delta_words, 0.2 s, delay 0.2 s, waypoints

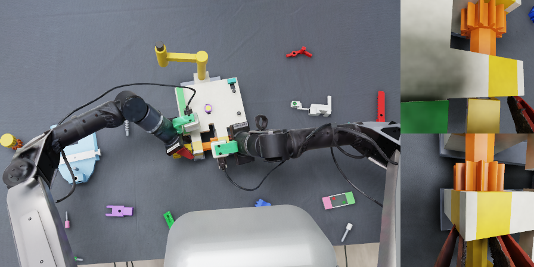R 89 965 236, -36 89 27, -18 -35 92, 18. L -33 970 218, 59 75 -29, 17 -47 -87, 55. Camera 1035, 0 97 26, 100 0 0

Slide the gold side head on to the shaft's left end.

R right 2 tipnear 1 close 3 L left 7 near 1 tipleft 1 open 1
